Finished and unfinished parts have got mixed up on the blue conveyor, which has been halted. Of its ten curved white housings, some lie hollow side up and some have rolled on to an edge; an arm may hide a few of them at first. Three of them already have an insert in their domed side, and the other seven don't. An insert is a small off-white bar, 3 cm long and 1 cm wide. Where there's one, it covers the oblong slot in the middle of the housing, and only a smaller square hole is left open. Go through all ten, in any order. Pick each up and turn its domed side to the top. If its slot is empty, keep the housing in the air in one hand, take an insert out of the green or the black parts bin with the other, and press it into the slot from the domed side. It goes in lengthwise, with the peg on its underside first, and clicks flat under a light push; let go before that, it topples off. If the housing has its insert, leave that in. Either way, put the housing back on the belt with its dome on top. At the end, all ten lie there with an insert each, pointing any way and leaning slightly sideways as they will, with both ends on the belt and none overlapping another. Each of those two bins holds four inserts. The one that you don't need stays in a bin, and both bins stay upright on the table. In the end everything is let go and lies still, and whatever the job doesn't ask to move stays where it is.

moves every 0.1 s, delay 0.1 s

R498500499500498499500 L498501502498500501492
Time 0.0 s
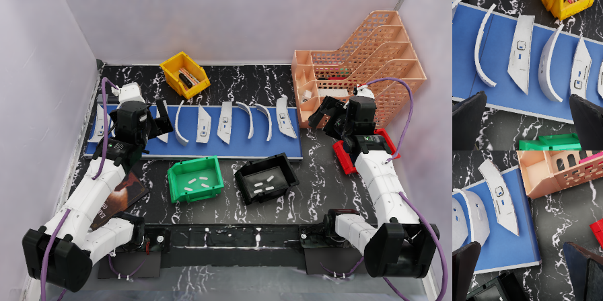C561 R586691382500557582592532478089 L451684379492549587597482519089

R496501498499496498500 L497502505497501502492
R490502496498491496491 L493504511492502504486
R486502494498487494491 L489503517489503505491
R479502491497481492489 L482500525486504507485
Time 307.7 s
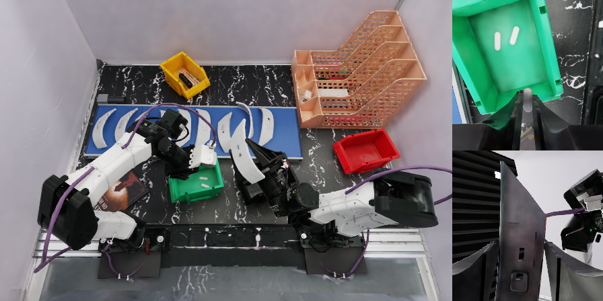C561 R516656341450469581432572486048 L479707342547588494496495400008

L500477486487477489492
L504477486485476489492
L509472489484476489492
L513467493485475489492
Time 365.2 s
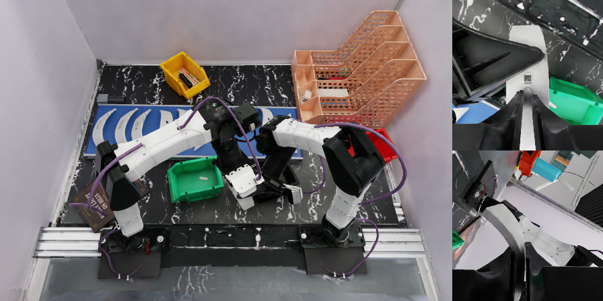C561 R517692319449532420517413454005 L515685329530587460412509453008

R499505502497502497496 L497506502
R499505501497502497496 L497506502
R499505501497502497496 L497506502
R499505501497502497496 L498505502
R499505501497502497496 L498505502
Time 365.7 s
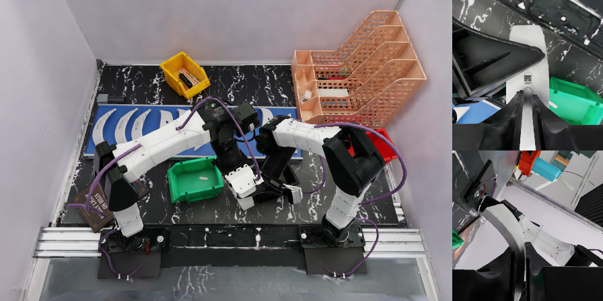C561 R517691319449531420517413455005 L515685329531587461412510453008

R499505501497502497496 L498505501
R499505501498502498496 L498504501
R499504501 L498503501
R500503500 L498503500
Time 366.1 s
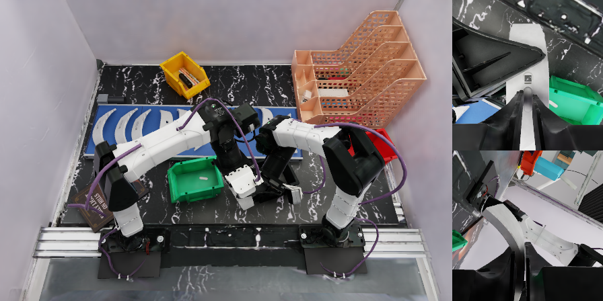C561 R517692319448532420515412455005 L515685330530587462412509453008

R500503500 L498502500
R500502500 L499501500
L499501500
hold
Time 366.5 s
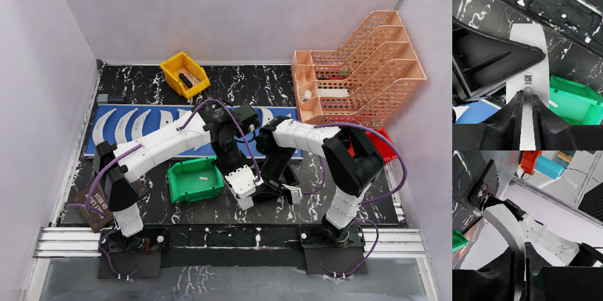C561 R517692319448531421514412456005 L515686330530587462412509453008

hold
L499500500499500501514
L499500500499500501509
L500500500499500500508
R501502499 L503500501
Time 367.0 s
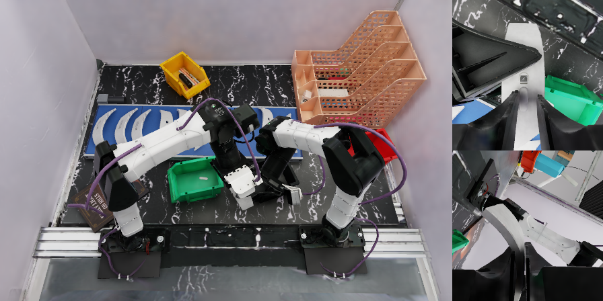C561 R517692319447530421514411457005 L514686329529587461413507452018

R501502499 L503500501
R502502499 L503500501
R502502499 L503500501
R504505499502497499496 L503496498499500499500
R506509499504495498496 L503491496499499499500
R507510502508494499496 L501484495499496498500
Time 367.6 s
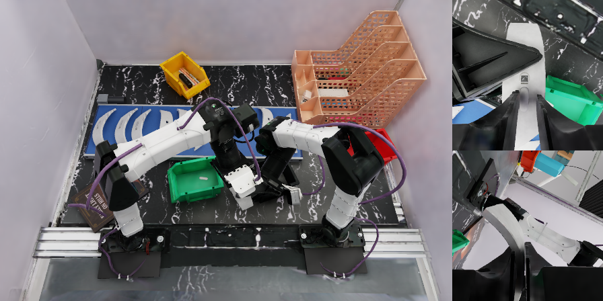C561 R516693319447530421514411457005 L514686329529587461413506451017

R508511505512492499496 L499476494500493497500
R509511509517489498496 L493471497502486495500
R511512513523486497496 L488467501503481493500
R513513516527484496496 L483467502505476491500
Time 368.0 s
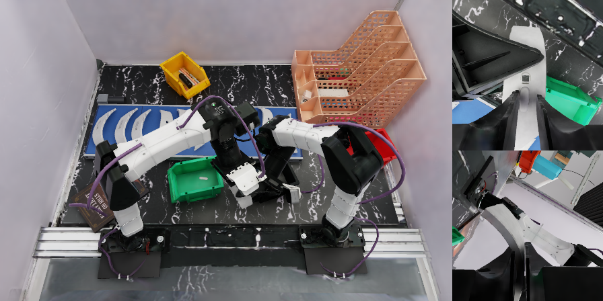C561 R516692321448533421520415451005 L514684330531587463417505444017

R516516516529483494496 L480469502505473491500
R518518516528483491496 L479473497501474491500
R518518517528484490496 L478475493498475491500
R521519520529484488496 L474479494496474492500
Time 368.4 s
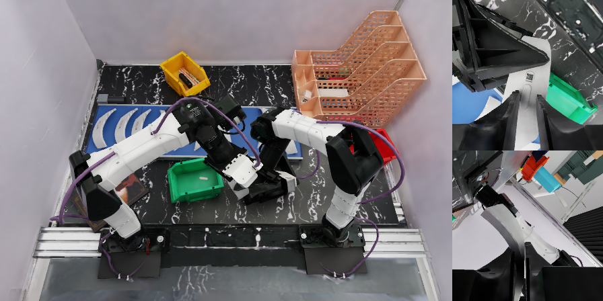C561 R515689325452546425533430436005 L512678333548585476433517428017

R524521522530483487496 L471483496495473493500
R526523524531483487496 L466487499493471495500
R529525527531482486496 L462491501492470497500
R527523529531482487496 L467494505494470495500
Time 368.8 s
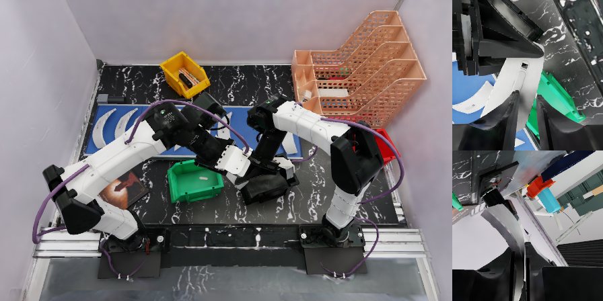C561 R516690330460563433542447426005 L506675335560579487455520413017

R525520531530481488496 L473494510497471494500
R526520532530480488496 L473497514498471494500
R526520534529480487496 L476494518500472493500
R526523538529480486496 L482489519503474489500
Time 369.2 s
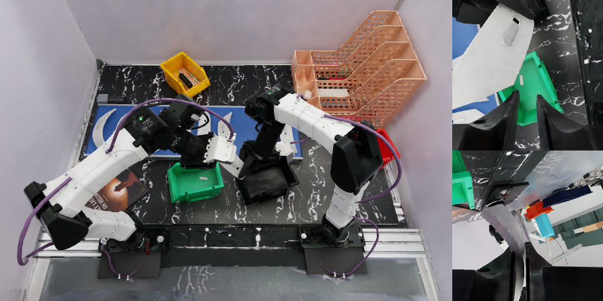C561 R519690335469577445554467423005 L496678338561579501484514402017

R525524540528480485496 L484486520505475487500
R526523542528480485496 L484486520506475487500
R526522543528480484496 L485485521506475487500
R527521545528480483496 L486485522507475487500
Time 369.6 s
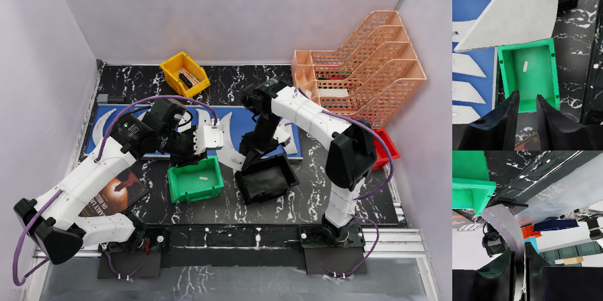C561 R521692343479588457568482429005 L488680344562577518512513402017

R527520547528480483496 L486485523507475487500
R527519548528480482496 L485486522508475487500
R527518549528479481496 L485484522508475487500
R527516552528479481496 L485484522509475486500
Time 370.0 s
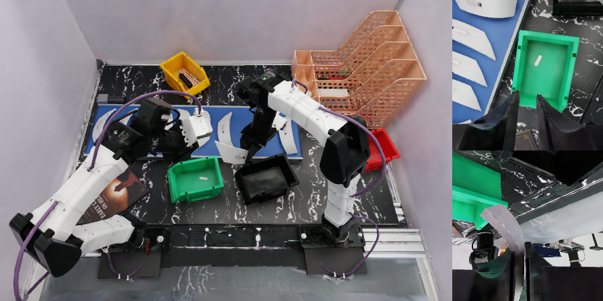C561 R524694351490595472581491441005 L482681350558573535539513409017

R527515554528479481496 L486483522509475486500
R526513556528480480496 L486483522510475486500
R525512558528480480496 L487481522510475486500
R523510561529480480496 L487480523510475486500
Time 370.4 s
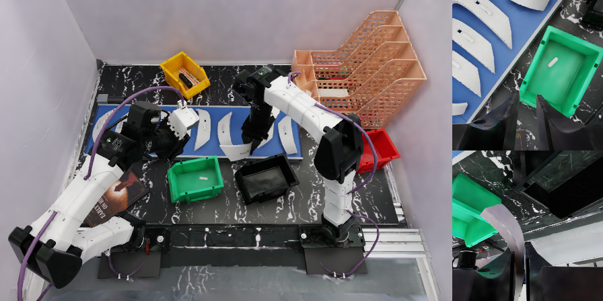C561 R527696359501599486591494458005 L475683356551569551563511423017

R522510562529479480496 L486480523510474486500
R519509564530479480496 L486480524510474486500
R517507567531479480496 L486481523511474486500
R515507569531480480496 L486480524511474486500
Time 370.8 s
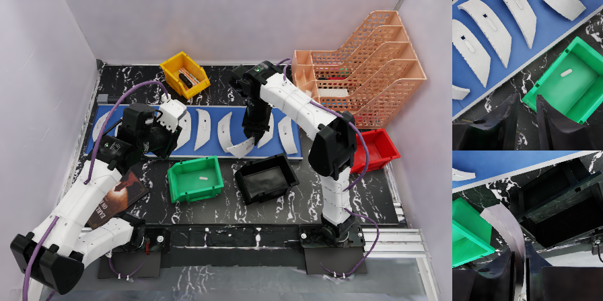C561 R531698367509600500596491475005 L470684360541566563580507440017

R513506571531480480496 L485480524511474486500
R511506573531480480496 L484479524512474486500
R509505575531480480496 L483480524512473487500
R508502570530483481496 L486480522512477488500
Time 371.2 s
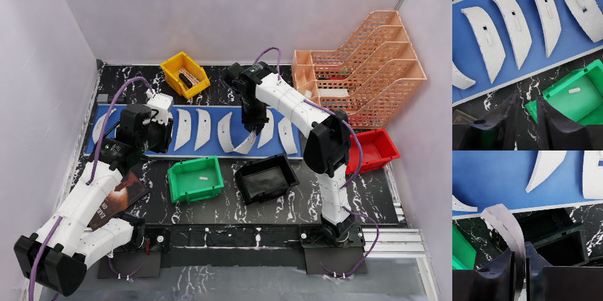C561 R533702381517597520599483499005 L464686366526562574594500466017

R507499564529486482496 L489479519512481489500
R507495559528489483496 L491480518511484491500
R508494555527491483496 L492482516510486492500
R508500559527490481496 L488484518510482491500
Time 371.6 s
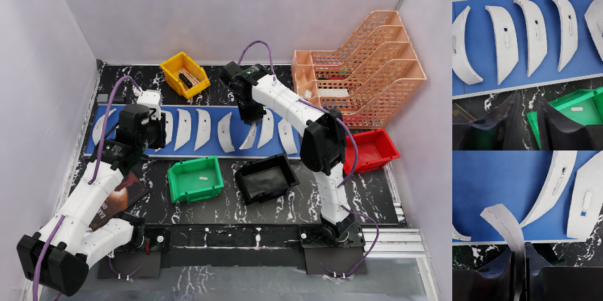C561 R533704391518592536595475516005 L459686370515559580599495486017

R509505563527489479496 L483485520511478490500
R510513561525490478496 L482485521512477490500
R510517557523493479496 L482484520512478491500
R510521548520497482496 L487482517512483493500
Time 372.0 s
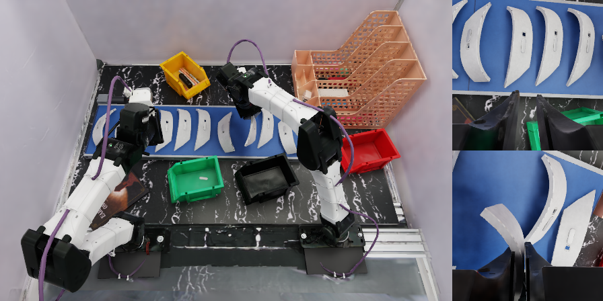C561 R532708401520585548588463529005 L454688374501558582599490506017

R510521540517501484496 L491480514512487494500
R511515533516504487496 L496480510511492495500
R511512528515506489496 L499480508510495496500
R511508525515507491496 L500481507509498497500
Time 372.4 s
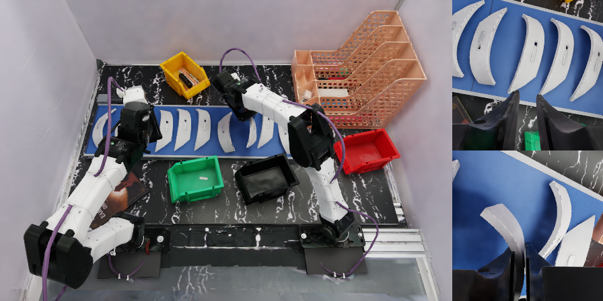C561 R532717407523583551582455536005 L451688377492555583597487518017

R511507523515508491496 L501481506509499498500
R512507522514509491496 L502481505509500498500
R512507521514509491496 L503481505509500498500
R512505520514509491496 L503482504508500498500
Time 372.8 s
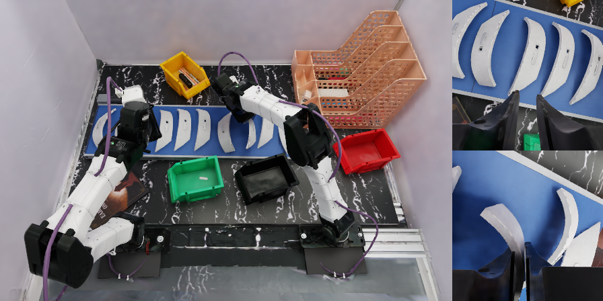C561 R532721408524583551580454538005 L451688378491554584597486520017

R511502521515508492496 L502485502506501498500
R511499521516508492496 L502491501504501499500
R511498521516508493496 L502496500
R511497521516508493496 L503499500
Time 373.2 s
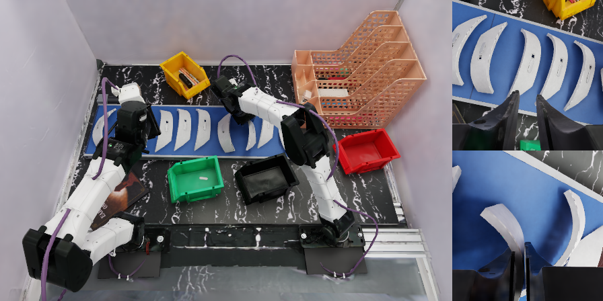C561 R532724407525583550580453538005 L451684379492549587597483519017

R511497521516508493496
R510499520515509495496
R509500520514510496496
R509500520514509496496
R509500520514509496496
R509500520514509496496
R509500520514509496496
R509500520514509496496
R509500520514509496496
R508500519513508496496
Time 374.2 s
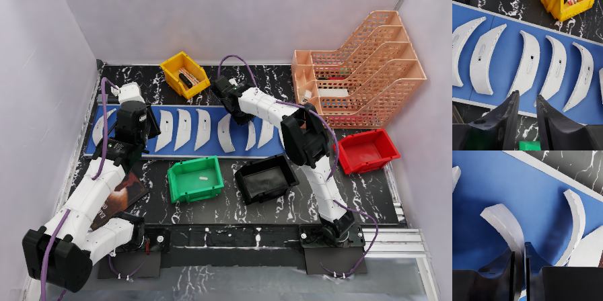C561 R532724407525583550580453537005 L451683379492548587597482519017

R508500518512507496496
R507499517510505496496
R508499515509504496496
R508499514508504496496
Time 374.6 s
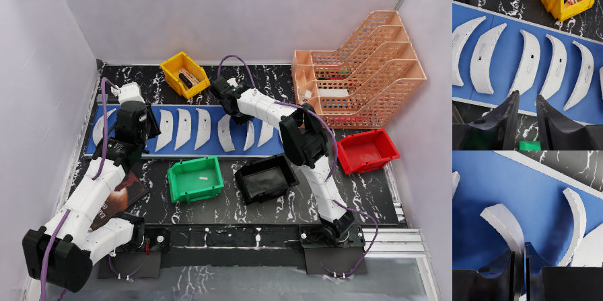C561 R531724409527580553581452532005 L451683379492548587597482519017

R508498512507503496496
R509498510506503496496
R509498508505503496496
R509498508504503496496
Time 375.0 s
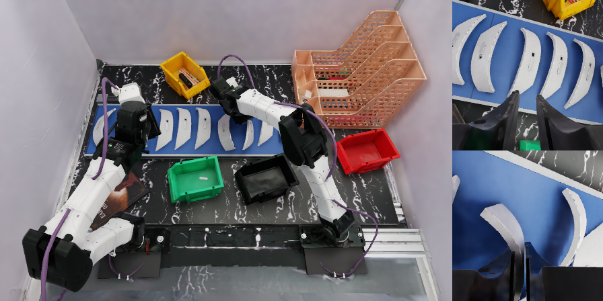C561 R531724410527579555582451530005 L451684379492549587597483519017

R509498508504503496496
R509498508504503496496
R509498508504503496496
R509498508504503496496
R509498507504502496496
R509498508504502496496
R509498508504503496496
R509498508504503496496
R509498508504502496514
R509498508504502496513
R509498507504502496511
R509492502503502495500
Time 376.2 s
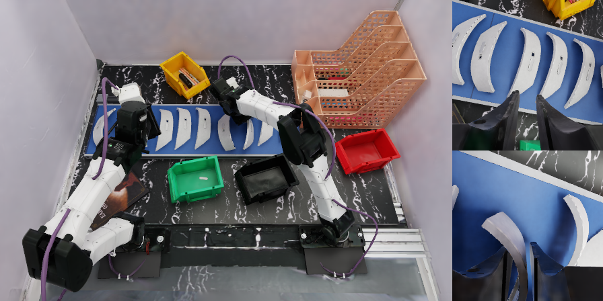C561 R531726412528578556582450528016 L451684379492549587597483519017

R500500500500500500500 L500500500
R500500500
hold
R501500497
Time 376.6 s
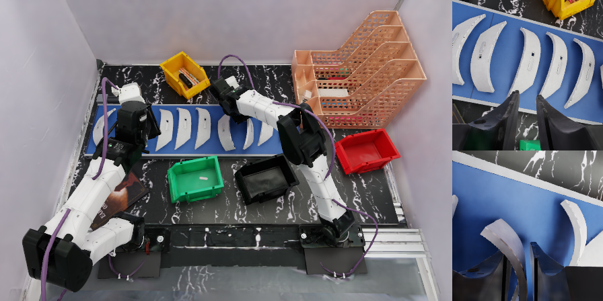C561 R531726413528576558582450526016 L451684379492549587597483519017

R502500496
R502500496
R502500496
R502500496
R502500496
R502500496
R502499497
R502499497
R502500497
R502500497
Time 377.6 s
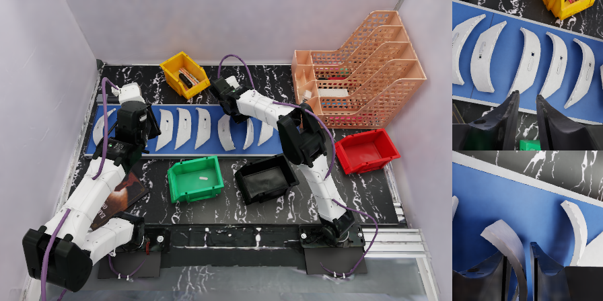C561 R531726413528577558583450526016 L451684379492549587597483519017

R502500497
R501500497
R501500498
hold
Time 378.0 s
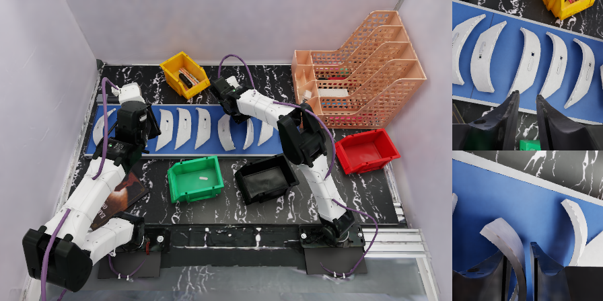C561 R531726413528578557583451527016 L451684379492549587597483519017

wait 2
R501498497
R501496495500500501500
R502495493500501502500
R503493492500501503500
R503493492500501503500
R501493494500501503500
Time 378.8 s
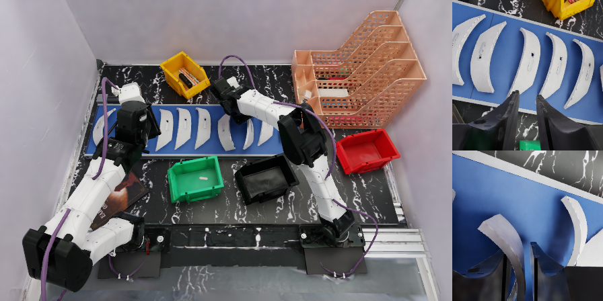C561 R532726412528578556582451528016 L451684379492549587597482519017

R500493496501501503493
R500493497501501503493
R500492497501501503495
R500491498502501503500
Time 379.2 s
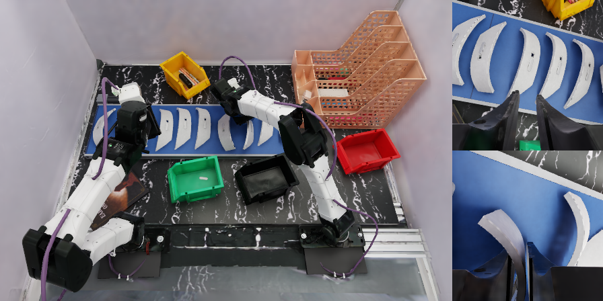C561 R532726411527579555582451529009 L451684379492549587597482519017

R499491499502501502500
R499491501502501502500
R498491503503501502491
R498491504503501502491
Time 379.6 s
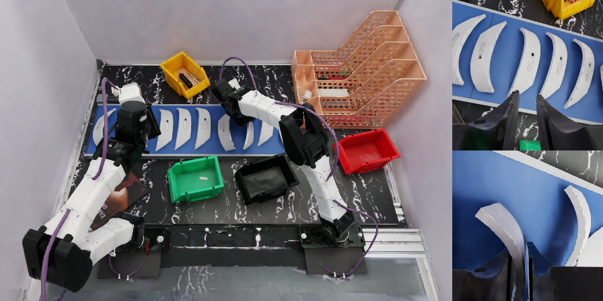C561 R532726409527580554583452529007 L451684379492549587597482519017

R497492504503501502495
R498492505503500501500
R498492504503500501500
R498492505503500501496
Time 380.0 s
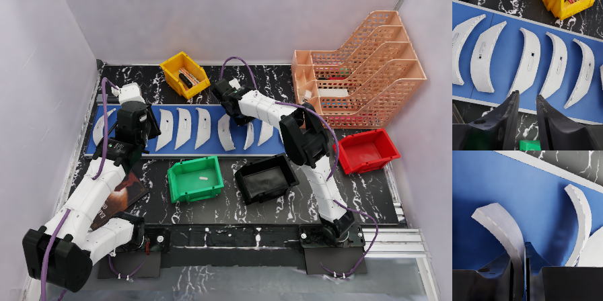C561 R532727409527580554583452528005 L451684379492549587597482519017

R498492504503500501496
R498493504
R498495504
R499495504
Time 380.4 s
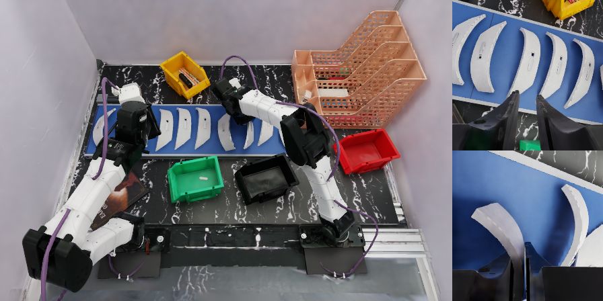C561 R532725409527580554584453528005 L451684379492549587597482519017

R499494504
R503489506503499497496
R506483509504499495496
R508483512504499493496
R508484514504499492496
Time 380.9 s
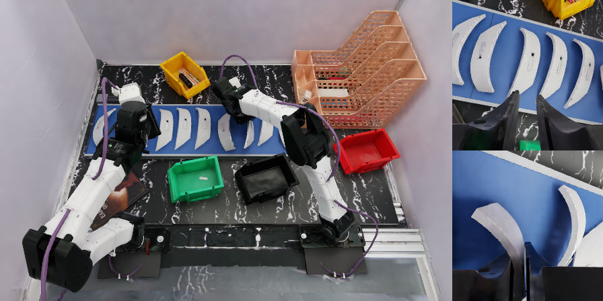C561 R532724410527579555583452528005 L451684379492549587597482519017

R509489512503499492496
R511496510502499491496
R508503506500499493496
R503506504499498494496
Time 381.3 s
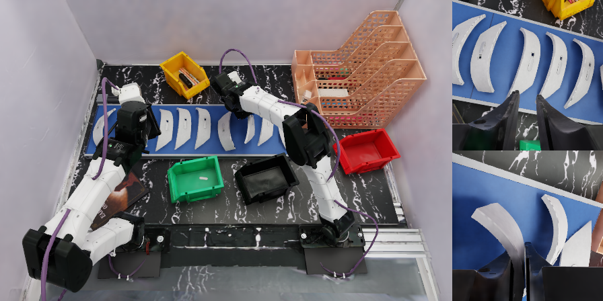C561 R533719413529575559582448526005 L451684379492549587597482519017

R500507503498498496496
R500508503498499496496
R501510502498499496496
R502512501498499496496
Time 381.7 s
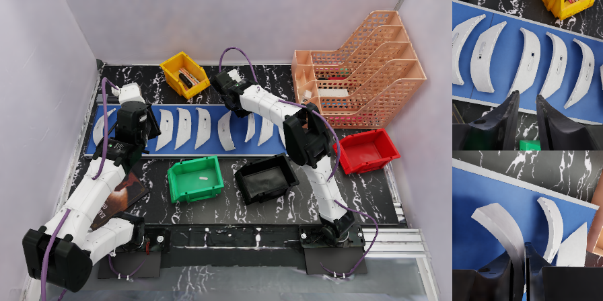C561 R533718414528575560581448526005 L451684379492549587597482519017

R503514500497499495496
R503514500497499495496
R503514500497499495496
R503513500498500496496
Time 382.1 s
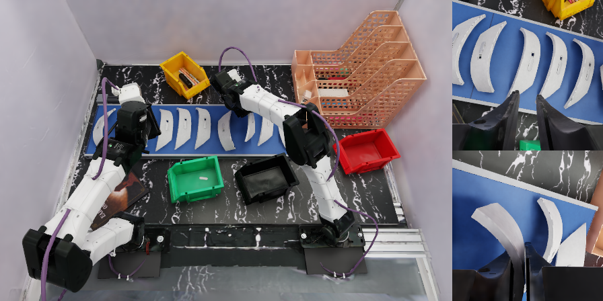C561 R533718414529575560581447527005 L451684379492549587597482519017

R502507500
hold
R500497501
R500497501
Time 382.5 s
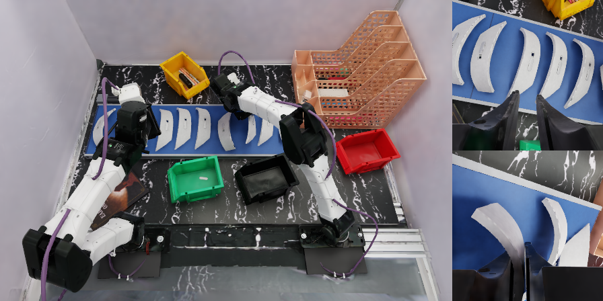C561 R534721414531575558579445528005 L451684379492549587597482519017

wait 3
R501499501501499497496
R503499501502498494496
R503502501502497493496
R502506500501496492496
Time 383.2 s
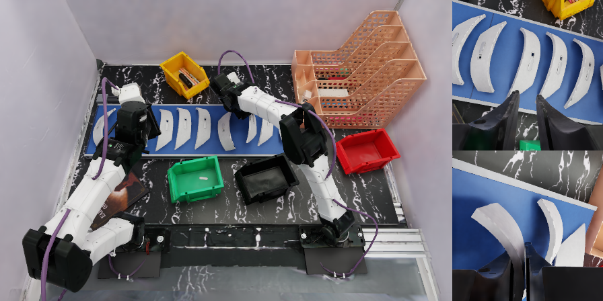C561 R534720415533573559577443527005 L451684379492549587597482519017

R500509499501497494496
R499512497500497494496
R499515496500497495496
R499515495499497496496
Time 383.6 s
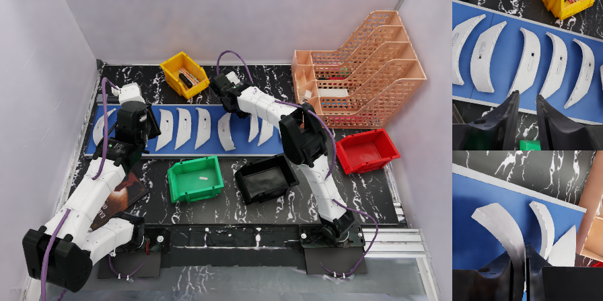C561 R535719416536571561574439528005 L451684379492549587597482519017

R499514496499498497496
R497512497499499500496
R497513498498501503496
R497513497498501503514
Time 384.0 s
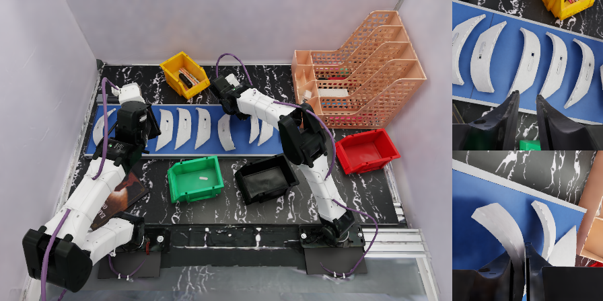C561 R536721415536570561572437529005 L451684379492549587597482519017

R497513497498501502513
R497512497498500503512
R497511497498500503500
R497511497498500503500
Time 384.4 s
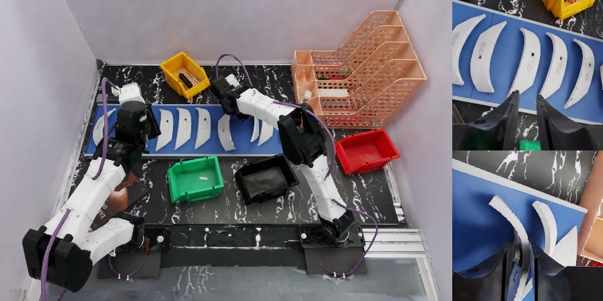C561 R536721415536570561572437529017 L451684379492549587597482519017

R497511497498500503500
R497511497498500503500
R497510497498500503500
R497510497498500503500
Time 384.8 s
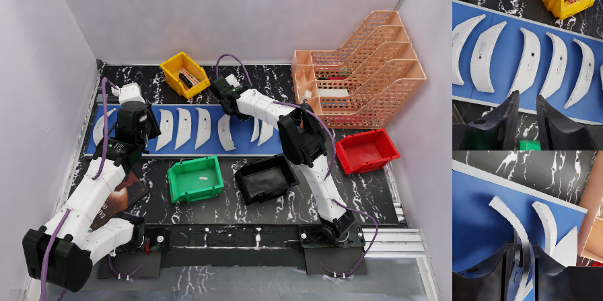C561 R536721415537570562572437528017 L451684379492549587597482519017

R496509497498500503500
R496508496498500503500
R495507496497500503500
R494507496497499503500
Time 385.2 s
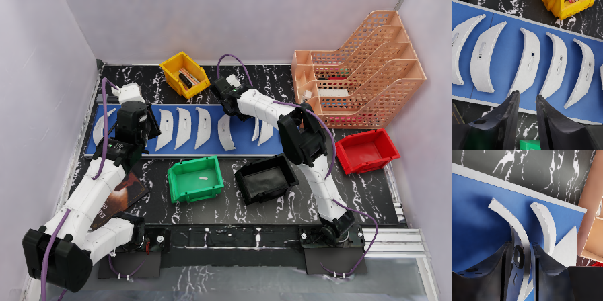C561 R537722416538569562572436527018 L451684379492549587597482519017

R494507495497499502500
R494507495497499502500
R494507496497499502500
R494507496497499502500
R494507496497499502500
R494507496497499502500
R491505495498499503500 L500500500500500500540
R487504493498500503500 L500500500500500500540
